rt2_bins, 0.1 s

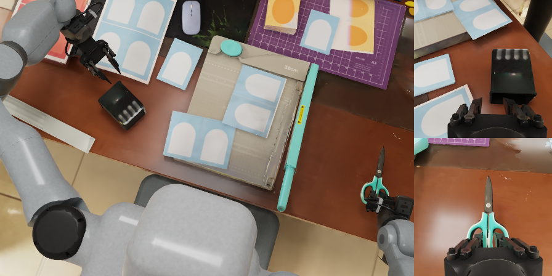R 357 -447 101, 48 6 -88, 12 -99 0, 22. L 451 368 91, -23 -51 -83, -91 42 -1, 40. Camera 35 -58 1589, 21 7 -97, 31 -95 0

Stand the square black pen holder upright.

0 128 128 128 128 128 128 255 127 129 126 129 128 127 142
